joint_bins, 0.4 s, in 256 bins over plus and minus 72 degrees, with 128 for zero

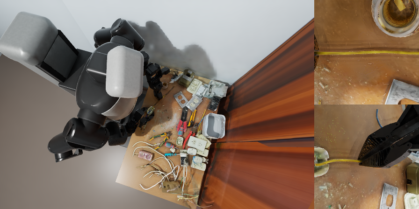R joints 42 -22 26 -130 27 20 37, 155 31 20, 29 73 -62, 93 -36 2, 41. L joints 49 10 6 -136 113 27 59, 192 126 28, 33 -42 -84, 81 -34 49, 2. Camera 274 -196 1123, -8 25 -97, 96 29 0

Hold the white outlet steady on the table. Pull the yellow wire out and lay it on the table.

129 127 127 128 127 127 128 0 128 129 129 128 130 128 129 0
